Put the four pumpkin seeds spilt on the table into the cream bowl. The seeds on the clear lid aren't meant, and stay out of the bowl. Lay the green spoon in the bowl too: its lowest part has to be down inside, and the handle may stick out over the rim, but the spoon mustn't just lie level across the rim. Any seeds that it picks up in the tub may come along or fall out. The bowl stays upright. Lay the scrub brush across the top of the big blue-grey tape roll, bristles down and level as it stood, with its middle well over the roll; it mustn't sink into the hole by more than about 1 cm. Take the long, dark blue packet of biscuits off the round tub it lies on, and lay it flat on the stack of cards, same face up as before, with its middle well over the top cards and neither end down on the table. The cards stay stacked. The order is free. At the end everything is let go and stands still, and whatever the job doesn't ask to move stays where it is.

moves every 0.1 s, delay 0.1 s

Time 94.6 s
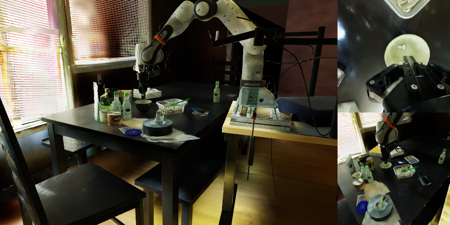C516 R458585634501600499475499403010e550453601

hold
R498501500
R498501500
R498501500
R498501500
R498509500
R498516500
R498526501
R497534501
R496537501
R495537501
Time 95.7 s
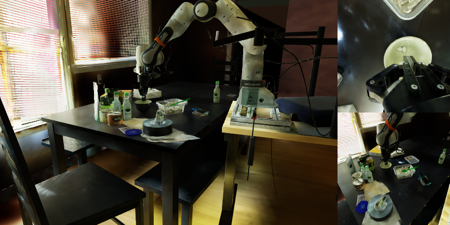C516 R459589634501600500475500403010e550454601

R493531501
R491525501
R489518502500500501515
R488513502500501501515
R488510502500501501515
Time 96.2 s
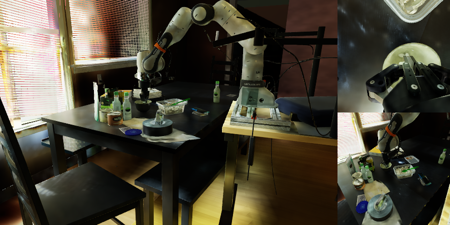C516 R460597634501600500475501403014e547459602

R489508501500501501507
R490508502
R490508502
R491508502
R493507501
